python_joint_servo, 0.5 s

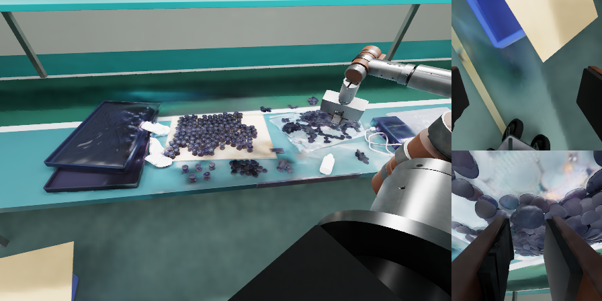R joints 9 -12 -12 -96 60 80 -100, 469 -860 67, 17 -47 -87, 94 33 1, 19. L joints -113 -107 73 -119 24 121 -25, 563 459 -34, 24 2 -97, 64 -76 15, 72. Torso joints 348. Base. Head -35 43. Camera 138 -45 582, 59 -43 -68, -58 -81 0
right.servo_j([0.150, -0.217, -0.207, -1.667, 1.051, 1.389, -1.752])
right.gripper.move(0.019)
left.servo_j([-1.975, -1.863, 1.273, -2.085, 0.424, 2.111, -0.435])
left.gripper.move(0.072)
torso.move(0.348)
base.move(0.000, 0.000, 0.000)
head.move(-0.619, 0.750)

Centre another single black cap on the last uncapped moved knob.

right.servo_j([0.102, -0.075, -0.146, -1.583, 1.106, 1.455, -1.540])
right.gripper.move(0.013)
head.move(-0.616, 0.750)
